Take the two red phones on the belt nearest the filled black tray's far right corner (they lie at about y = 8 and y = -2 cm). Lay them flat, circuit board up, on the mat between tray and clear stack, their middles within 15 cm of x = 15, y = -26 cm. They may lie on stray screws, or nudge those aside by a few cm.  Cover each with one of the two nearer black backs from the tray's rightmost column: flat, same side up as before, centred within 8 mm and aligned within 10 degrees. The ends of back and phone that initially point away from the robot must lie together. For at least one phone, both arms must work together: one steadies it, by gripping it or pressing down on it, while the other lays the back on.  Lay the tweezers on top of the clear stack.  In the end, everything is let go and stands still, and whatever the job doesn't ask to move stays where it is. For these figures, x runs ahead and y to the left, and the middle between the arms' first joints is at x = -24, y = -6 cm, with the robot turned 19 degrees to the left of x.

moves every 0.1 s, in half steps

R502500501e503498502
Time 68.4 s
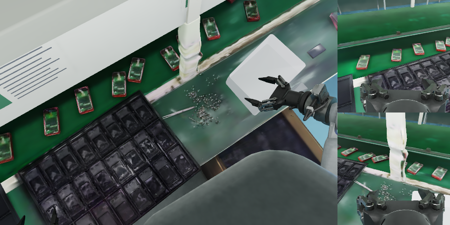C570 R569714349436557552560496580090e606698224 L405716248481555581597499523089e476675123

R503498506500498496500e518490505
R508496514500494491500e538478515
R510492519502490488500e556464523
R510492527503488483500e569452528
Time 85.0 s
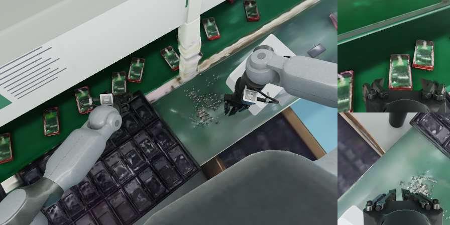C570 R556749334488599488402490518016e632630298 L448762367497569572600500505082e412678241

R449522448506466497500
R448522445504466498500
R450522446504466498500 L498504503
R451522449506464497500 L496508507e502490513
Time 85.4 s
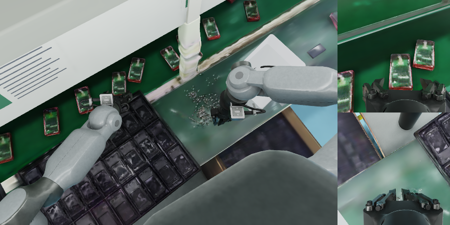C570 R546753325492599491400492494016e625627308 L447763367496569572600500505082e412678242

R450524446505464496500 L496512511e504490516
R448524445504464498500 L494512515
R450524446504464498500 L494518515
R451524444505466496500 L492520514497502501500
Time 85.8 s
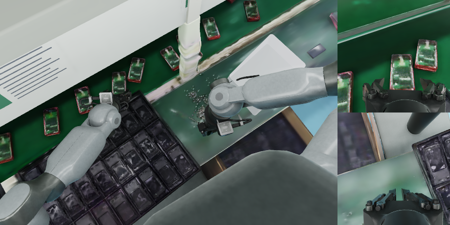C570 R536758317496600495404495471016e613626319 L446765370497569572600499505082e413677245

R450522446505466496500 L494522510
R449522443504464498500e417514552 L493520508
R468514463503478499500 L498514503
R473514466501480498500 L502516501
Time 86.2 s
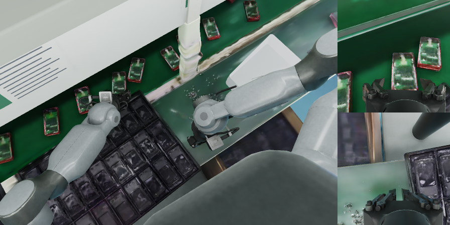C570 R528762309498600497412497453016e599627328 L445768371497570572600500504082e415677246

R470516471504478498500 L503516502
R468514470504478498500 L503518499
R482508478501486498500 L501510498
R485508482500494500500 L503510499
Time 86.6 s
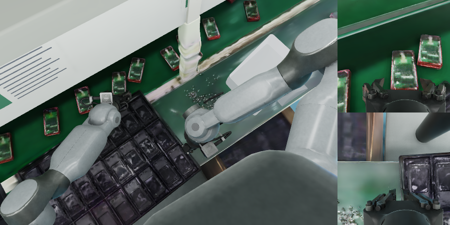C570 R524764305500600499417499444016e590629332 L445771371497570572600500504082e416678247

R486510485 L502510501
R486510485 L503510499
R488510489500496500500 L503508499
R490508490 L504506500
